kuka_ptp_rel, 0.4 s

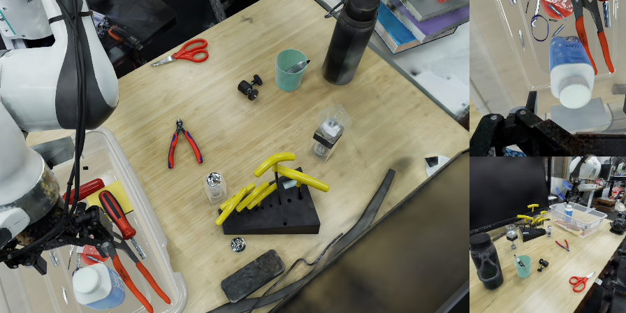R joints 10 30 -37 -110 30 147 -17, 619 -294 186, 22 -12 -97, 50 86 0, 87. Camera 890 -225 823, -31 33 -89, 73 69 1

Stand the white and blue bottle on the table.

PTP_REL {A1 -4.67, A2 7.20, A3 5.19, A4 3.84, A5 5.41, A6 3.63, A7 -4.74}
